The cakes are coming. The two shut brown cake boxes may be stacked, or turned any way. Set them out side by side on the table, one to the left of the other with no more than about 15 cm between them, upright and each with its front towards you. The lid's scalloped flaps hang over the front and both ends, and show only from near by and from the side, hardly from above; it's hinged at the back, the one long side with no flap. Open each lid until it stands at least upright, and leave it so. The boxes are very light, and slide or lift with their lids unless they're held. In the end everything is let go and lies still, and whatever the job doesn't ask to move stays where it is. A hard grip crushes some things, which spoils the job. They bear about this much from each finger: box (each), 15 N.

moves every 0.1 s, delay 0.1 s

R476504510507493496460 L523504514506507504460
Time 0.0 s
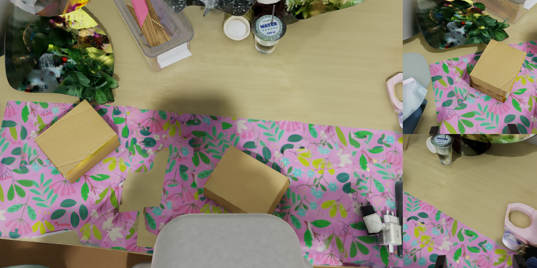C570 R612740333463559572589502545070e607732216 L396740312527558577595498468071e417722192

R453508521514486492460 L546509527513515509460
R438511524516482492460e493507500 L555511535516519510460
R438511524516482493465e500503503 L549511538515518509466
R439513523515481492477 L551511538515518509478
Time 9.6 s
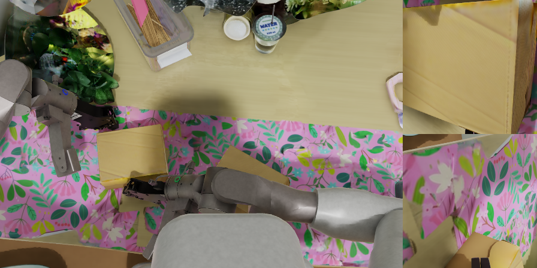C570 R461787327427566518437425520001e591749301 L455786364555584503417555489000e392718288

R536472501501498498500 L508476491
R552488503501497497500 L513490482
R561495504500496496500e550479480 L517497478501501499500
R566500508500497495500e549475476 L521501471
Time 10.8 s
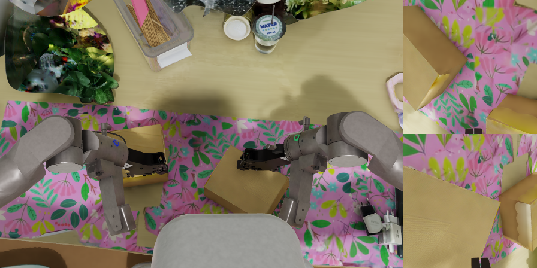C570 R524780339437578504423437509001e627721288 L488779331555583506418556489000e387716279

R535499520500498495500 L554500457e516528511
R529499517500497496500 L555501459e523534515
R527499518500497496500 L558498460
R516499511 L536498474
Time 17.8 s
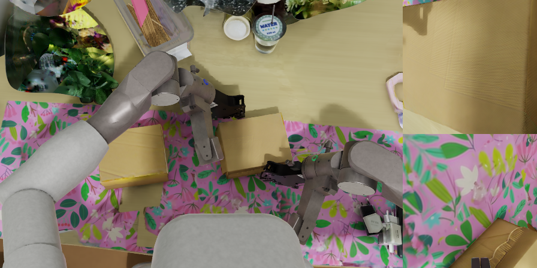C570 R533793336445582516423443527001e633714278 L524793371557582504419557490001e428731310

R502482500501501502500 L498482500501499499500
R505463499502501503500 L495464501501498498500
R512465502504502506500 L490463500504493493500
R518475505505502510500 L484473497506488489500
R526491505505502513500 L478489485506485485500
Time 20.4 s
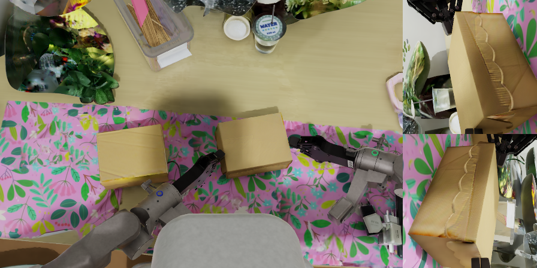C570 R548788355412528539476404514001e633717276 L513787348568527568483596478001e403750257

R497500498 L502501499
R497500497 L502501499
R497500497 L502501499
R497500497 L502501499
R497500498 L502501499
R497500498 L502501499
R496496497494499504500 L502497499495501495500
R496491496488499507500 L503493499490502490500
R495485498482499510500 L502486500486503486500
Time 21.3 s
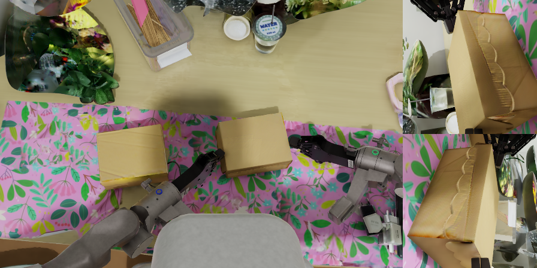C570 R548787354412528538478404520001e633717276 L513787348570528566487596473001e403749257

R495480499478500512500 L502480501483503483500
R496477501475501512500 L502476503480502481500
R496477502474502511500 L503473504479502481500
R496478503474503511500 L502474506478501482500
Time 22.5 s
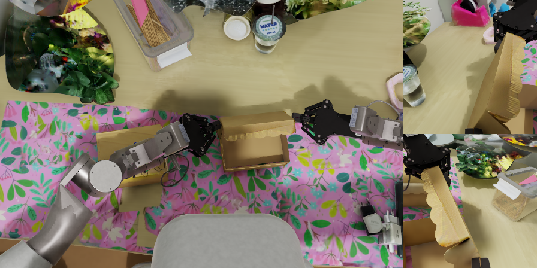C570 R547768363408526529526486596000e634711279 L511768358585526546544514411001e408753260

R495492512474509506500 L500490516475491490500
R495491514475510506500 L501492517476489490500e527516502
R496493515475512506500 L502493516476488490500e533519501
R495495515475513506500 L502494515475486489500
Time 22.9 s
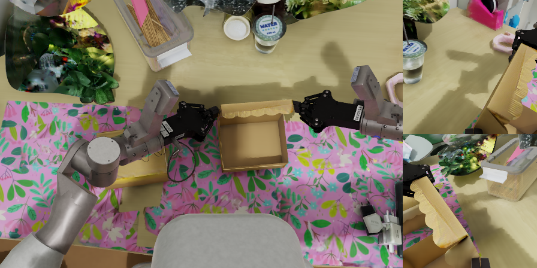C570 R546767368411532533542526587000e634711280 L511767365581532549557475421001e417758262

R494496514476514506500 L501496515476485490500
R495498512480512504500 L502498512480487492500
R496500509483510503500 L502500509483489493500
R497501507489507503500 L502502506489492495500
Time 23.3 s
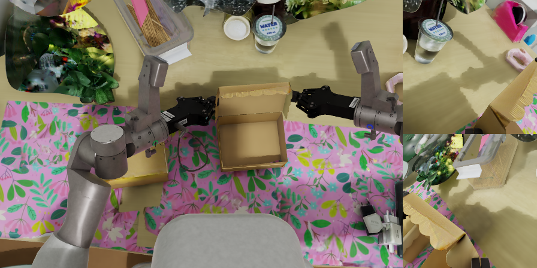C570 R545768374416539538555553565000e633711280 L510767370575539553566448445001e431763262

R497503504494505502500e498508499 L502504504493495496500
R497504501497502501500e498508499 L503505500497498498500e497499501
R497505498 L503505499e489497502
R504501496 L497502495
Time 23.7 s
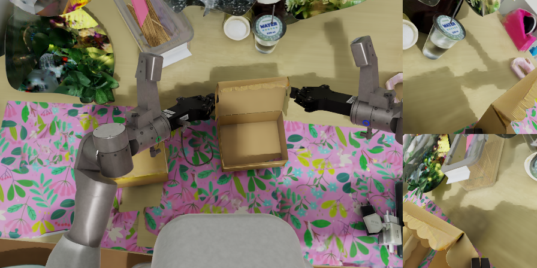C570 R545769375418540540557557560000e633713280 L509769372573539556567443452001e436765262

R511497494 L491498492
R510498497 L492497494
R505500500 L496500498
hold
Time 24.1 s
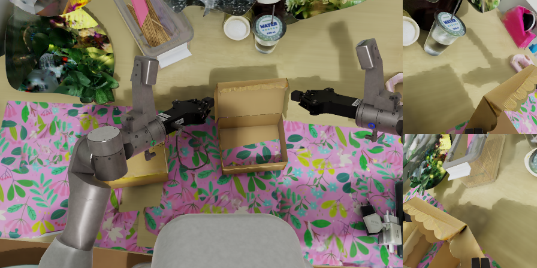C570 R547769374417540539556557560001e634711279 L507768370574539555567443451001e432764260

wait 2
R503500480501500499500 L498500479
R505500459502499499500 L496501459502501501500
R498505457507497496500 L490503458507503505500
R489508465511495493500 L486505467511505509500
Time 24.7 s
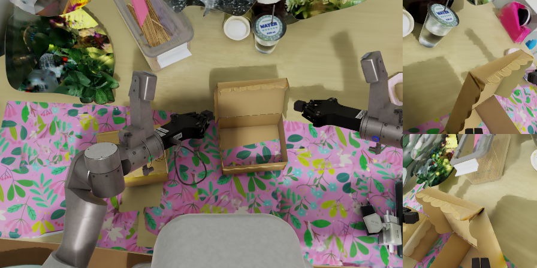C570 R548767365417538541556553563001e636705275 L506768361574539555567446449001e428763252

R478507477516492491500 L479506479515507512500
R474507487520491490500 L474507486518509515500
R470505492523491490500 L469508491520509517500
R468505493523490490500 L470508491520509516500
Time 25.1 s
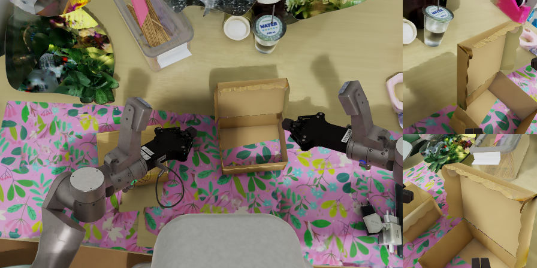C570 R541770358418539542554526580001e636703274 L497769353572539558569473433001e411755244

R468505493523490490500 L470509491520509516500
R468504494523490491500 L469509491520509516500
R468504493523490491500 L468509492520508516500
R468504494523491490500e492528502 L467509493520508517500
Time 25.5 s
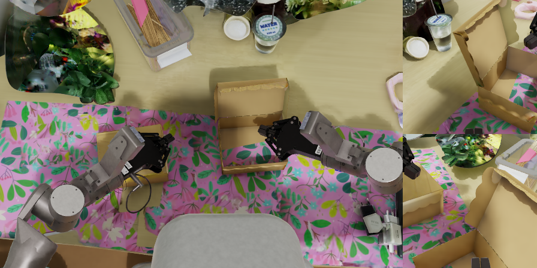C570 R527773355417536544540483590001e634713276 L484771350571536561560516421001e395740239

R468503494523491490500e490529501 L468510493520508517500
R469503494522491491500 L467509494520508516500
R469504494523491490500 L466509493520508516500
R469505495523490490500 L466509494520508516500
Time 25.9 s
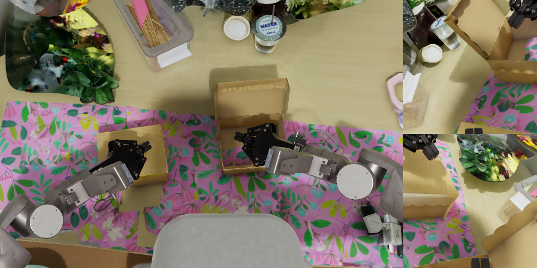C570 R515774353417533544523447582001e630723278 L471773347570534563542552426001e388729236

R469504495523490490500 L467509494520508516500e492480493
R470504497523491490500 L466509494520507516500e494483493
R469504495523491490500 L466508494520507516500
R469504496524491490500 L466509494520508516500
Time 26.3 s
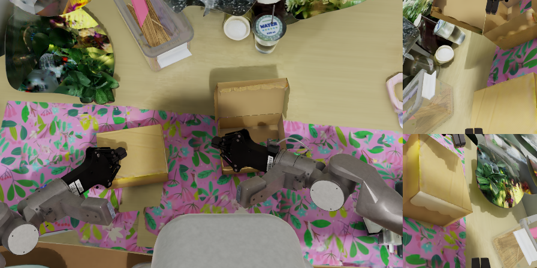C570 R505776351415531543504423564001e625730281 L461775345570531564521577440001e385722234

R469504496524491490500e482522506 L466508495520508516500
R470504496523490490500e482521507 L466508495520507516500
R470505495523491490500 L467507495520507515500
R470505496523491490500 L466507495520507515500
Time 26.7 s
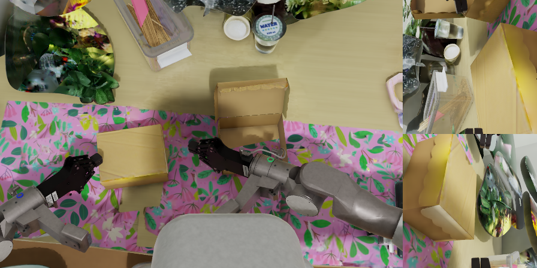C570 R491778348414528542482405527001e618738284 L447778341571528565491595469001e384717233

R481502497513494495500 L478505498511504509500
R493500500503498499500 L491502500502500502500e503504496
Le503505496
hold
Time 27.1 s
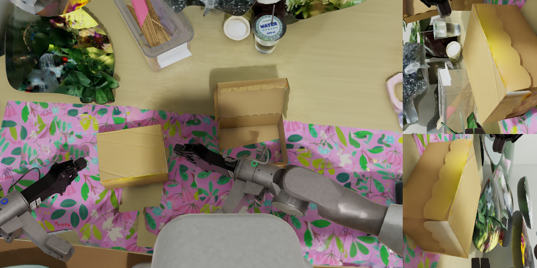C570 R487778348413527541477404515001e615741286 L441779341571527565483596479001e384718232

hold
hold
R495513500 L505513502
R491525500500501500500 L510526503500501500500
R489525499 L510524504
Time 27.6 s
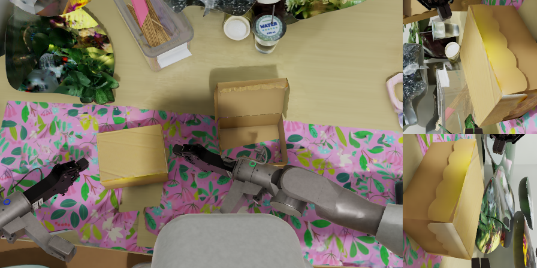C570 R485783348413527541477404515001e613743287 L444784341571528564482596479001e386722231

R490518498 L509515505
R492508499 L507507504
R493503499 L507503502
R495501499 L504500501
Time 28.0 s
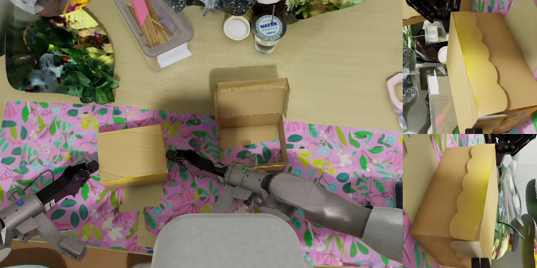C570 R482787348413527542477404516001e609746287 L446788342571527565482596479001e388728232

R497501498 L503500500
R498501498 L503500499
R498500497 L503500498
R498500497 L503500498
R498501497 L503500498
R498501497 L503500498
R498501497 L503500498
R498496497494500503500 L504496498495502495500
R497492497489500506500 L504491499490502491500
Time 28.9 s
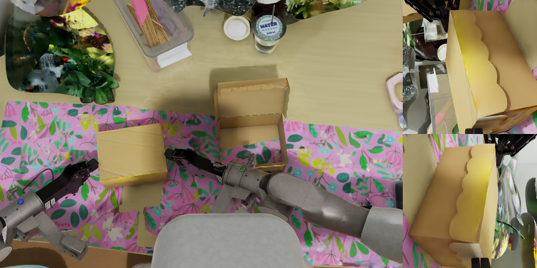C570 R482787348414528542478404519001e609746287 L446787342572528564485596476001e388728233

R497485496483499510500 L503485500485502486500
R496480496478499513500 L503482501482502484500
R496476499475500514500 L503480502479502483500
R496474501474501513500 L502479503477502483500
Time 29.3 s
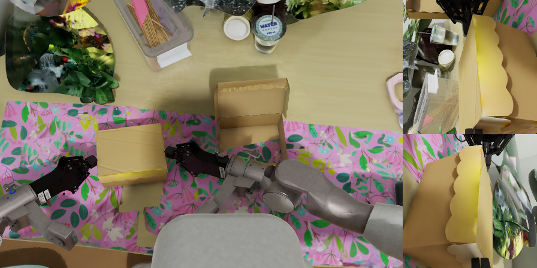C570 R481782348410527534493413548001e609746287 L446781343578526557506587452001e386725237

R496474502474502512500 L502480504477501484500
R496475503474503512500e495506495 L501481506477500485500
R496478506474504511500e493509494 L502484507476499486500
R496479507473505511500 L501486509475499487500
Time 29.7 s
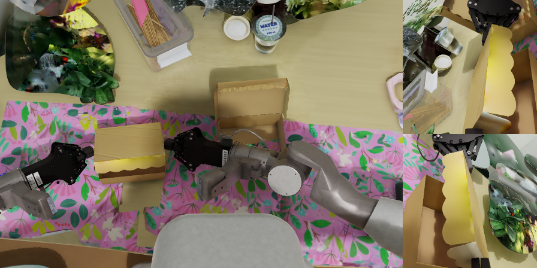C570 R481775350408526529506435576001e609747286 L446774346583524550524565428001e382719243

R496482508473506510500 L501487510475498487500
R495483508474506510500 L501487512475496488500
R495485509474507509500 L501489513475495489500
R496487511473508508500 L502489513475494489500e501504503
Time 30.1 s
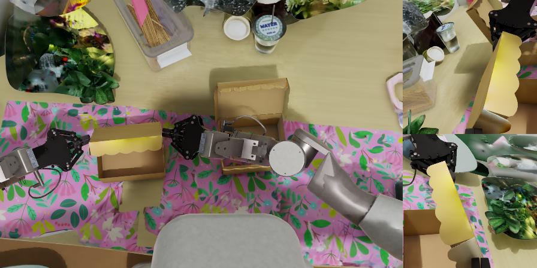C570 R481770354408526528520471594001e605749286 L445769350585525546539528412000e381717246

R496488512473509507500 L502491514475492489500
R496489513474510507500e479515495 L502490515476491489500
R496491514475511507500e475517493 L502492514476490490500
R496493514474512507500 L502493515476489491500
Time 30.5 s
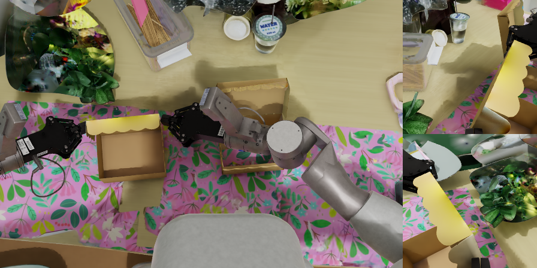C570 R480767360410530531535511593001e599753285 L445767356583529547552488416000e381718248

R496495513474513506500 L502496515476487492500
R496496513475515506500 L503496515477486492500
R496498510479513505500 L503498512481488493500e504510502
R496500508482511505500 L502500510484489494500e504512501
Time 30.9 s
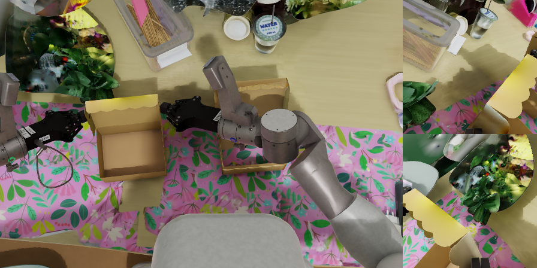C570 R480767367415538537552547571001e587760282 L444767363576538553565452441000e381719249

R497502505488508504500 L503502507490492495500
R497505502493505503500 L503504503494496497500
R498506498496502501500 L503504501497499498500
R497505497 L503503500
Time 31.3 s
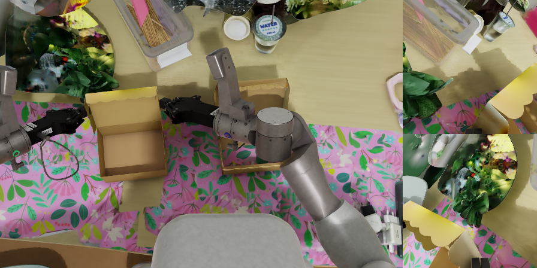C570 R480769369418540540557556560000e580763279 L444769365573540555567444452000e382721250

R504501495 L497500496
R511498493 L490497493
R509498495 L491498495
R506500499 L495499499
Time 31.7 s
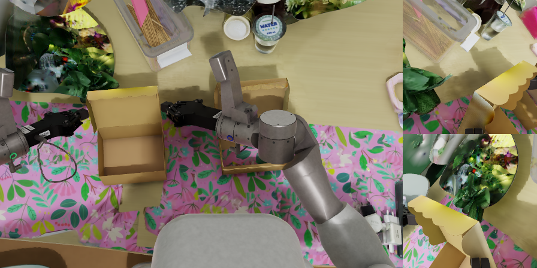C570 R482769368417540540556557560001e581763278 L442769363574539554566443451001e382720249

hold
L498499501
hold
hold
hold
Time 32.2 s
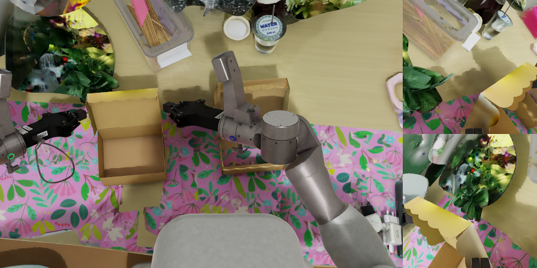C570 R482768367417540539556557560001e581763277 L442768363574539554566443451001e381718248

hold
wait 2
R509494481500500500540 L494495479500500500540
R517488461501500500540 L488489458500500500540
R521488454505497500540 L486492449503503503540
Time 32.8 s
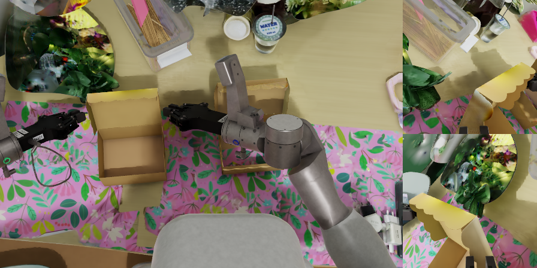C570 R485766361417539540556557560031e586762273 L439764357574536557566443451032e380706248

R521490457508495499538 L488498449505507505537
R522492465513492497527 L487503453509510507526
R520492468518489497514 L485500461515512507513
R521495472521487496500 L485496468519513507500
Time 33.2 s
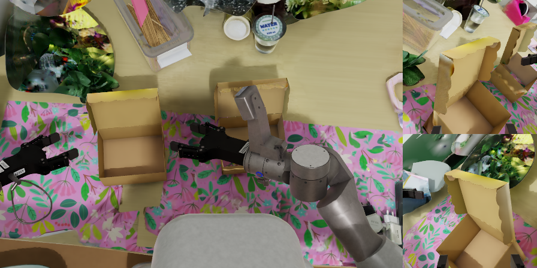C570 R492761347414534538550546573067e600757263 L435761342578534553563455437068e379678251

R520497473522486495500 L482494472521513507500
R521497474523486495500 L482494473522513507500
R520496474523485495500 L482494474522513507500
R513500484513491496500 L489497484512507504500
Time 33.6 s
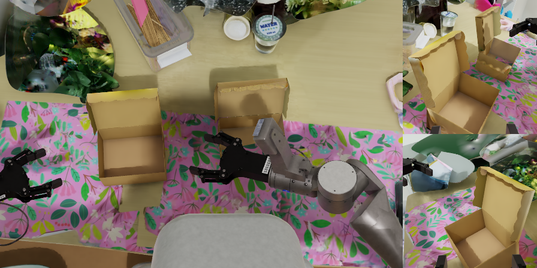C570 R500757337408526530535516592069e617745259 L429758330585526546551484415069e380676250

R505503495503498498500 L496501496503502502500
hold
hold
hold
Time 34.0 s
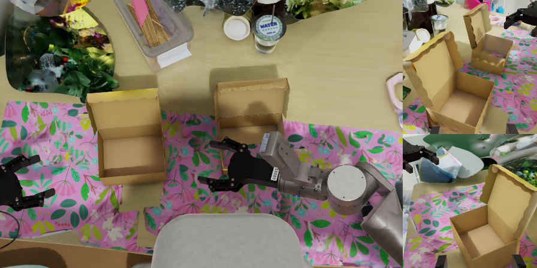C570 R503758334407526527530509595069e621740258 L428758327586526544547491412069e380676250

hold
hold
hold
hold
